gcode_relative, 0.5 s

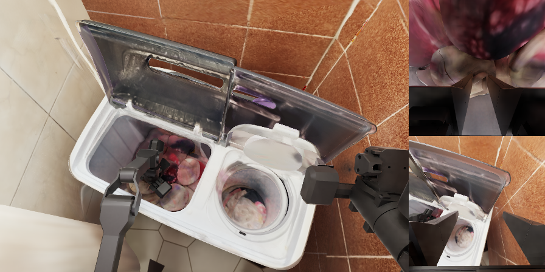R 352 -235 288, 77 -1 -63, -2 -100 0, 86. L 440 255 -287, -13 22 -97, -63 -77 -10, 24. Camera 201 14 708, 43 2 -90, 4 -100 0

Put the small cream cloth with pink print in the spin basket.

T1 G91 G1 X0.0 Y0.0 Z0.0 A0.0 B0.0 C0.0 S86.0
T2 G91 G1 X1.6 Y-0.6 Z-0.2 A0.2 B-0.4 C0.0 S0.0
